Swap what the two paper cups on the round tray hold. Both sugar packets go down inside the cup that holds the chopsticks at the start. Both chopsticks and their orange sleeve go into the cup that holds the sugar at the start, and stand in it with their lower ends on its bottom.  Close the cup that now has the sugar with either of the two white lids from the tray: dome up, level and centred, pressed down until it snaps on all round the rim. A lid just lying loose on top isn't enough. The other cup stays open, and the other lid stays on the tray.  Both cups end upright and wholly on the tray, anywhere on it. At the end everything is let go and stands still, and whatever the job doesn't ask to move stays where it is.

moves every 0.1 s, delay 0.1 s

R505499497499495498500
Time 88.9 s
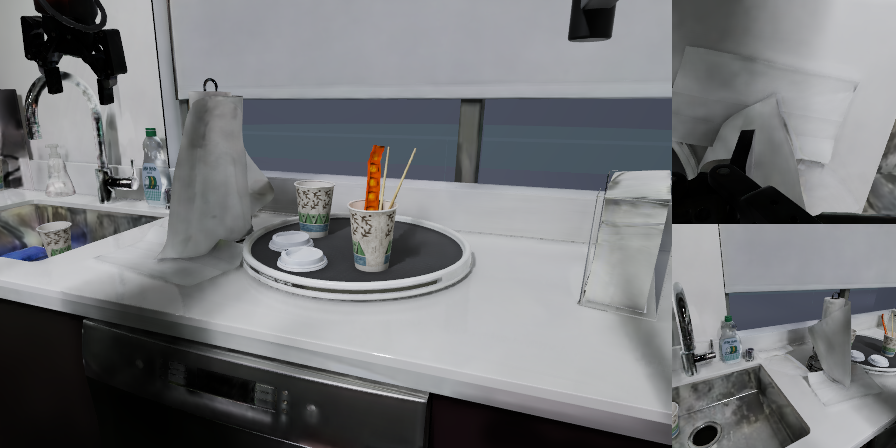C516 R406506422489597521405484527083e376430294

R510499494499490496500
R518497490498483494500
R524496487497478493500
R528493486496475492500
R530491488496474491500
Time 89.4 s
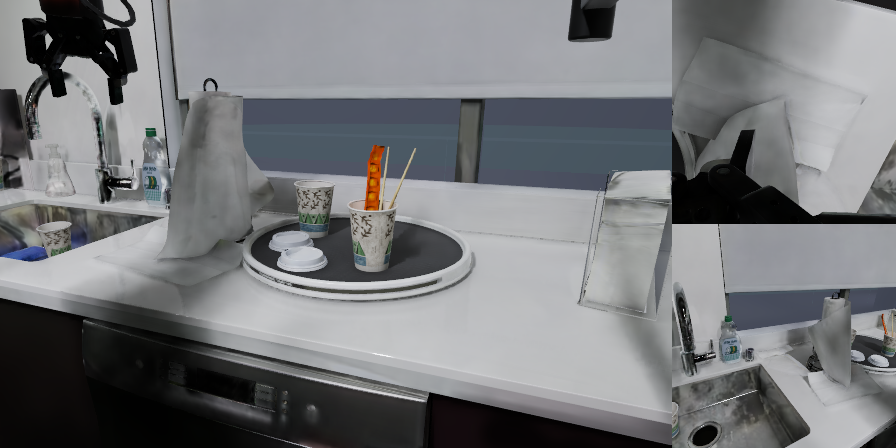C516 R411506420492598519401490512083e376430294

R531489491495473491500
R531489494495473491500
R533489497494472491500
R534489499494472491500
R536488501494473491500
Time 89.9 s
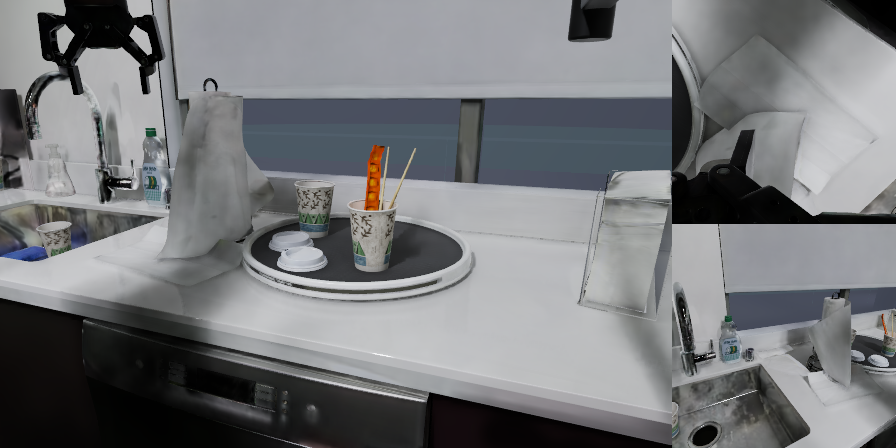C516 R422504416499599514402502480083e379429295

R537488502494473491500
R538488504494473491500
R539488505494473491500
R539487507494473491500
R540487509494473491500
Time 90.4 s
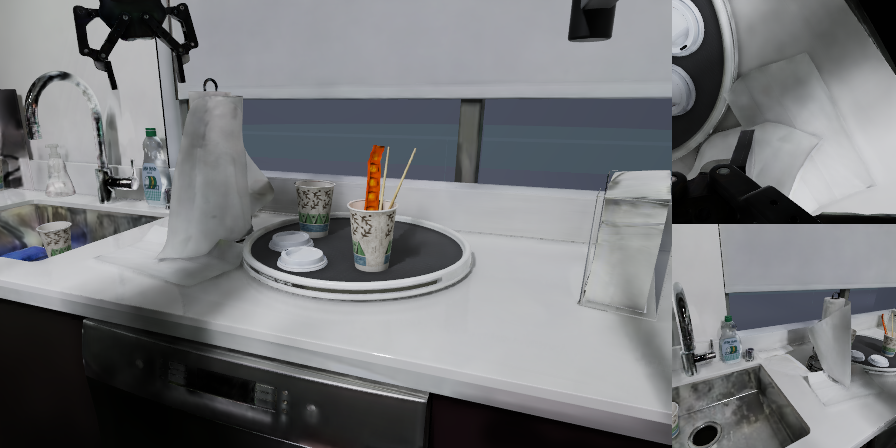C516 R436501416508599510415512450083e382428299

R540487511494473491500
R541487513494473490500
R542488515494473490500
R542488518494473490500
R542488521495473490500
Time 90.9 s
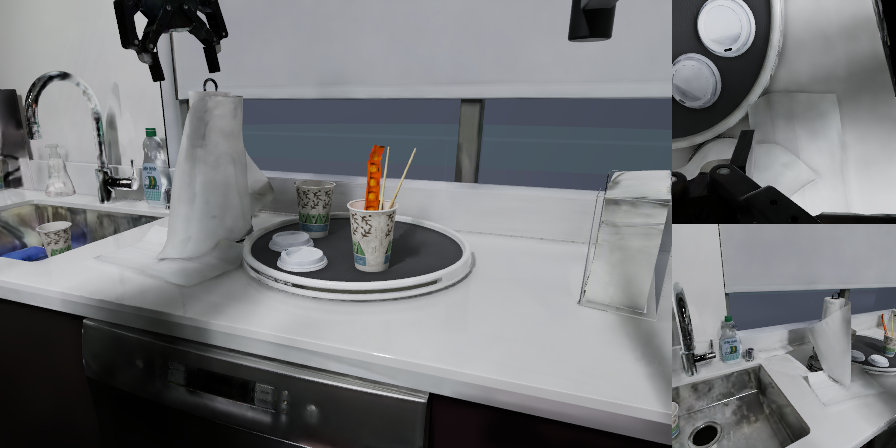C516 R450498418517598508437517424083e386426305

R543488523496473490500
R543489524496473490500
R542489525496474489500
R541489526495474489500
R540489528495474489500
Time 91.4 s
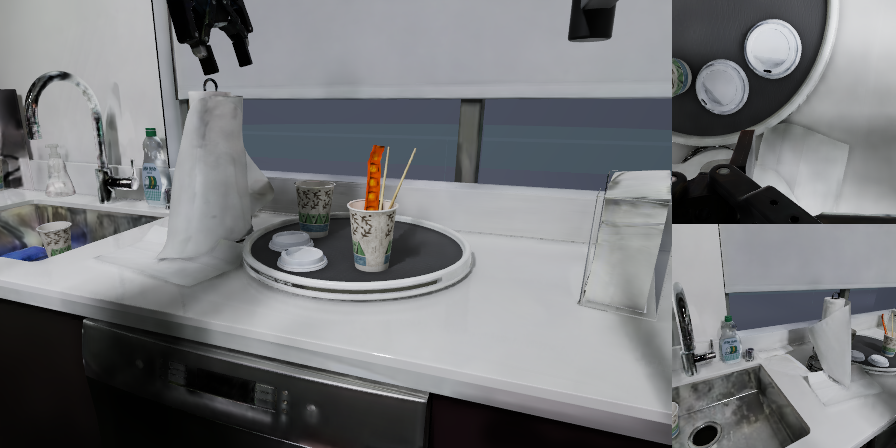C516 R464496424526596510467518407083e390425312

R539490529495473489500
R539490530495473489500
R538491531495473489500
R537491531495474489500
R535492532495474489500
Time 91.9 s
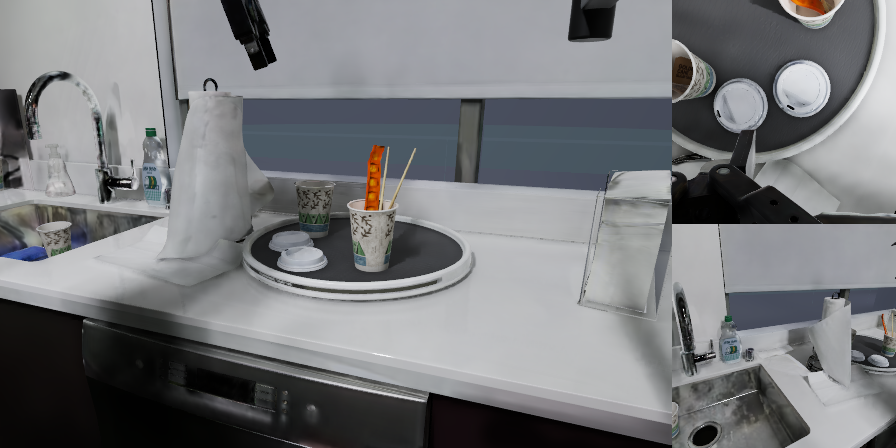C516 R476494432533593514501514401083e393424319

R533492532495474489500
R525493526496481492500
R522494524497483492500
R519494523497484493500
R517494523498485494500
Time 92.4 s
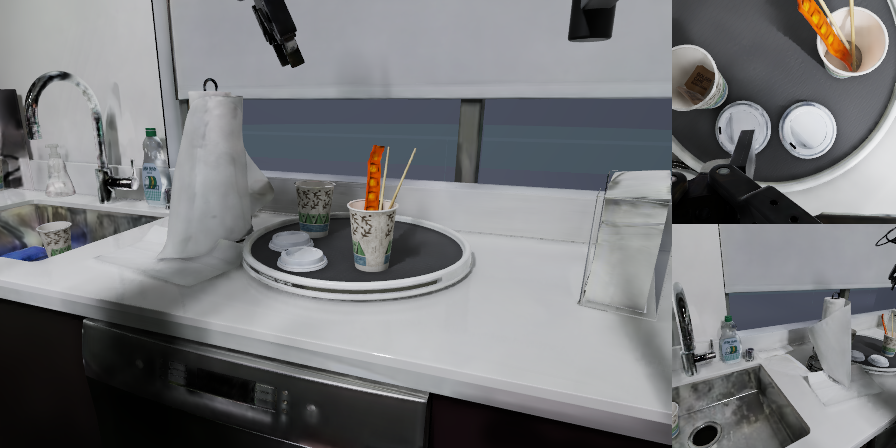C516 R485493440539590519529507405083e395425327

R514494519498488495500
R512495518499490496500
R510495517499491497500
R509496517499491497500
R509496517500491498500
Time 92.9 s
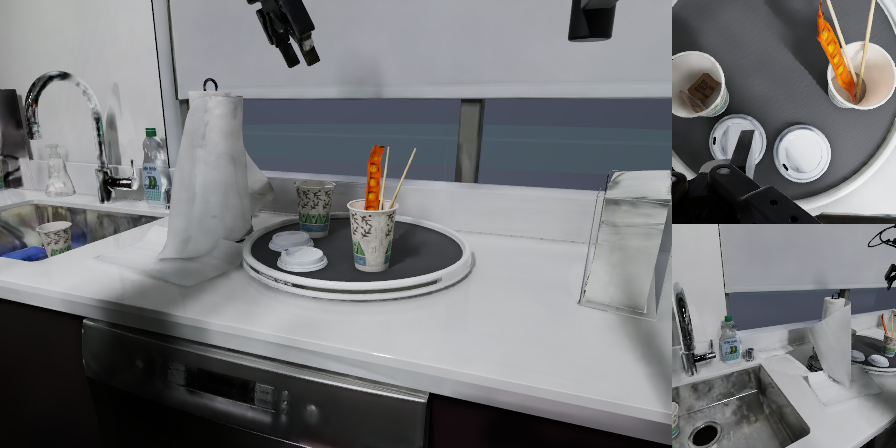C516 R489493444542588521542502409083e396425331

R508496517500492498500
R508496516500492498500
R506496513500494499500
R504496510501496500500
R503496509
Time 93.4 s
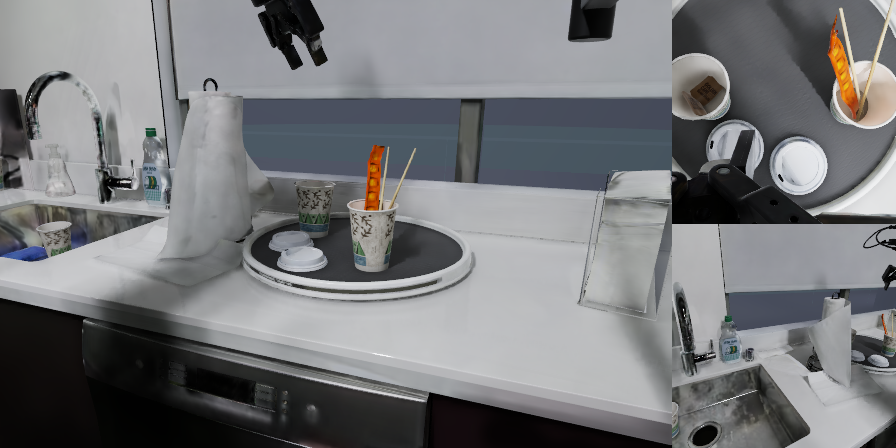C516 R491493447542588523550499413083e397425333

R503495508
R503495507
R502496507
R502497506
R502498504
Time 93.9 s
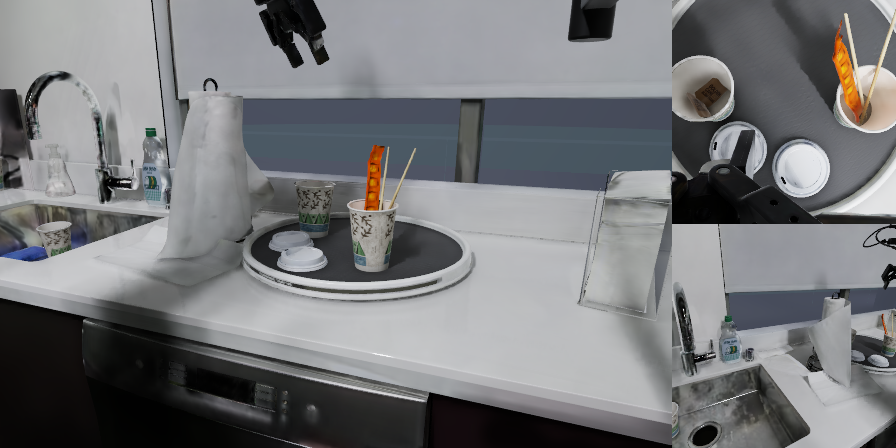C516 R491492448542588524551500414083e397425334

R501499503
hold
hold
hold
hold
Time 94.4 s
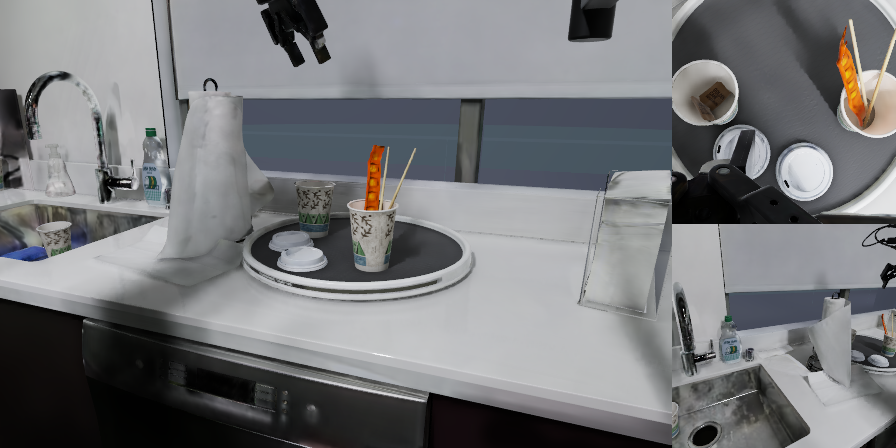C516 R492492449542587525551500414083e397425335

hold
R500507485499500498500
R500514472499500496500
R499514472499499496500
R495523467500499495500
R491528465501498494500
R489535462501497492500
R485542470503495492500
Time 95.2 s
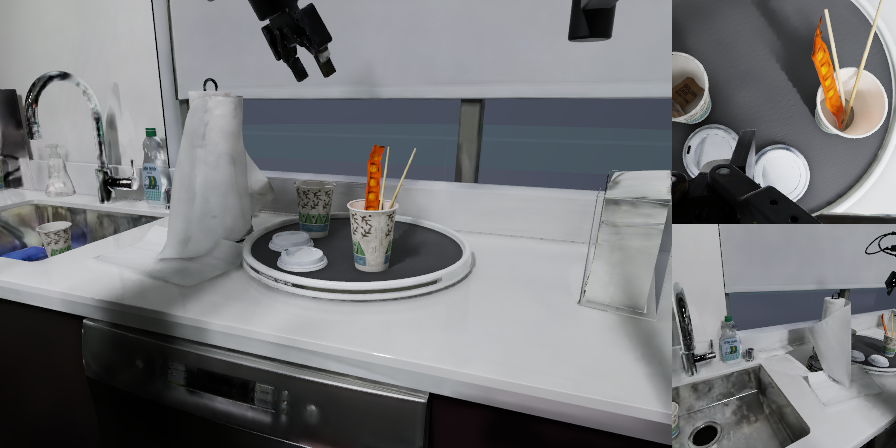C516 R494500441547585524553494415083e397425331

R481545480504494492500
R478547488505493493500
R480534492504495495500
R482533501505495496500
R485533509506495495500
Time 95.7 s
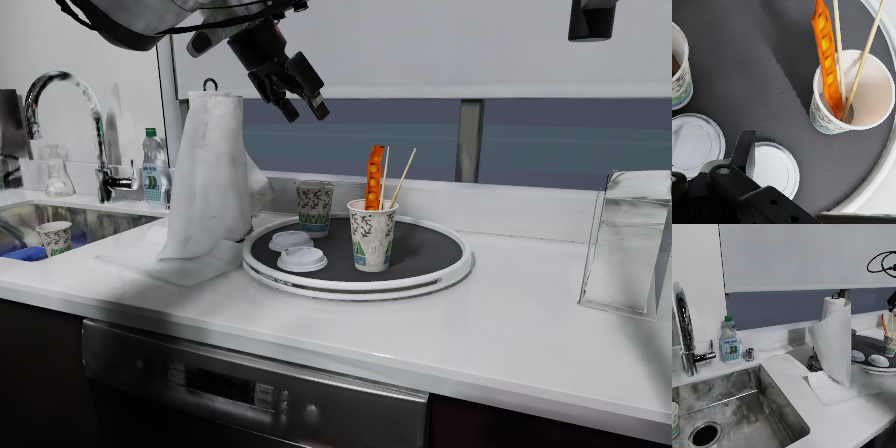C516 R490514438552580530558492419083e397425328

R486539516506494494500
R488535513505496496500
R488536517505495497500
R489535523506495497500
R490536529507494496500
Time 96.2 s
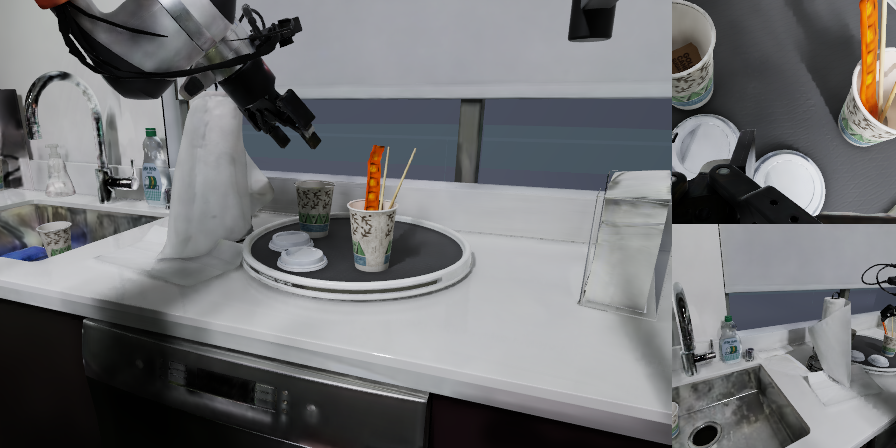C516 R487525443555574538563493423083e399426336

R494528525505496497500
R495528528505495498500
R497519523505496499500
R496521527506496499500
R497517521505497500500
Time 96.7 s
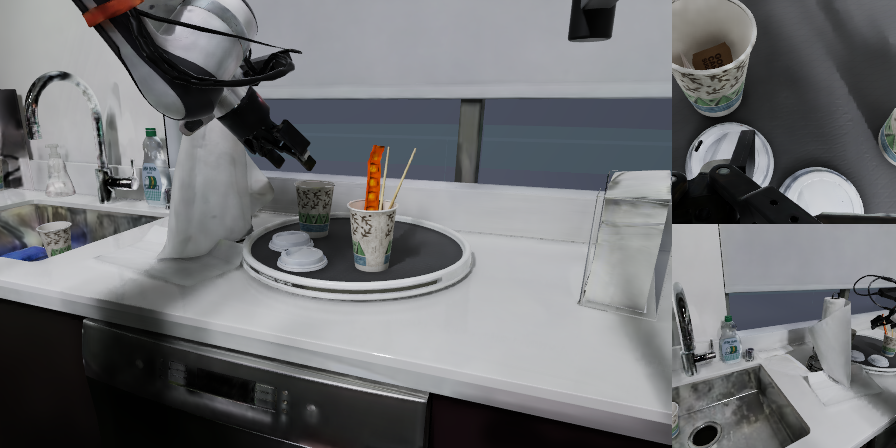C516 R484535451556569545567493426083e402429348

R495522527506495500500
R496518521504496500500
R496522527506495500500
R497524532506495499500
R497525535507495499500
